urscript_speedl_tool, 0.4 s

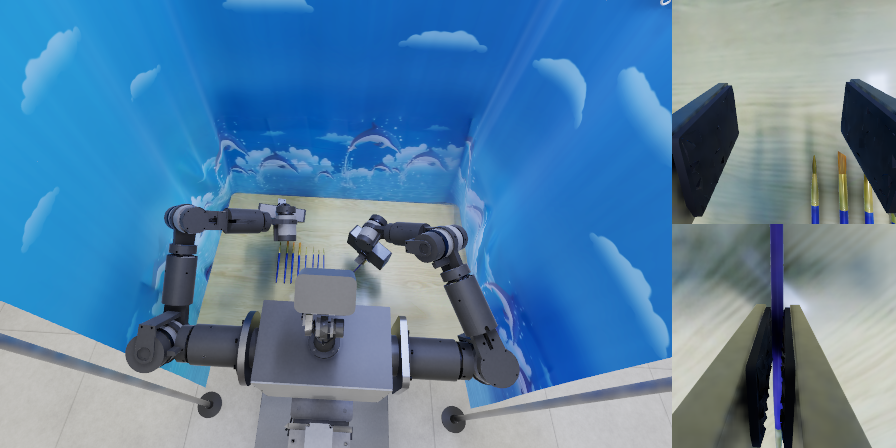R 134 1217 579, -5 100 5, -74 -7 67, 4. L -188 1127 718, -21 85 48, 97 23 0, 46. Camera 1273, 2 85 52, 100 -2 0

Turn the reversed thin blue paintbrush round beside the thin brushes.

speedl(in_tool([0.131, 0.134, 0.036, -0.05, 0.15, -1.52]), a=5) # right
rq_move(255) # right
speedl(in_tool([0.000, 0.000, 0.000, 0.00, 0.00, 0.00]), a=5) # left
rq_move(123) # left
